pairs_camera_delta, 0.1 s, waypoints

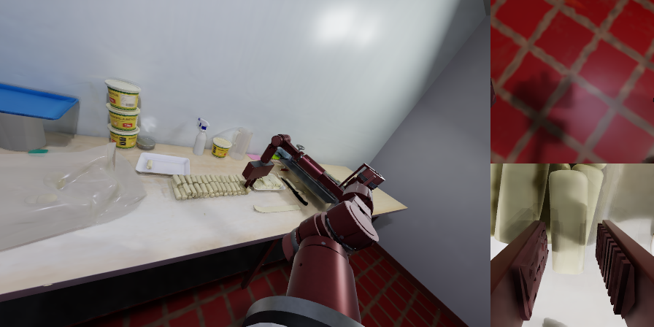R 19 116 915, -42 74 52, 71 -9 70, 27. L -732 798 86, -71 50 49, 41 -28 87, 92. Base. Head -64 40. Camera 555, 33 -83 -44

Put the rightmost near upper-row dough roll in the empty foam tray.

R: position x=-1 y=+0 z=-1 rotation rx=-0.1 ry=+0.0 rz=+0.0 grip=+1 | L: position x=+0 y=+1 z=+0 rotation rx=+0.0 ry=+0.0 rz=-0.1 | base forward=+0 left=+0 turn_left=+0.0 | head pan=+0.1 tilt=-0.1
